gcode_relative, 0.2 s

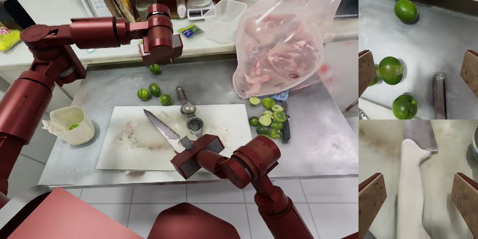R 374 161 58, 31 56 -77, 88 -47 1, 56. L 646 375 159, 37 33 -87, 66 -75 0, 71. Base. Head 25 58. Camera 173 34 611, 46 30 -84, 42 -90 -9

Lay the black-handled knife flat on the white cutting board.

T1 G91 G1 X7.1 Y-30.4 Z19.1 A0.1 B0.2 C-4.1 S54.5
T2 G91 G1 X0.0 Y0.0 Z0.0 A0.0 B0.0 C0.0 S71.1
